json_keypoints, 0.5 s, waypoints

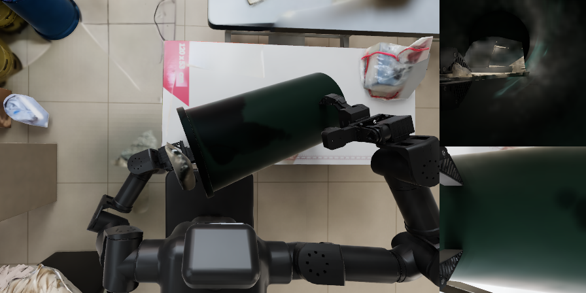R 403 -382 1011, 23 8 -97, 92 32 24, 89. L 303 -61 829, 30 -93 -20, -24 13 -96, 10. Camera 296 21 1754, 0 -6 -100, 1 -100 6
{"right": {"points": [375.9, -391.5, 1127.3, 353.7, -399.3, 997.7, 453.3, -364.7, 1024.1]}, "left": {"points": [268.1, 50.7, 853.8, 299.8, -59.3, 814.8, 307.2, -63.4, 843.9]}}

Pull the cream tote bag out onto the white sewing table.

{"right": {"points": [375.6, -390.9, 1125.6, 353.8, -398.2, 996.4, 451.0, -364.5, 1021.5]}, "left": {"points": [244.0, 209.6, 919.3, 269.1, 98.9, 879.2, 274.0, 94.9, 898.2]}}
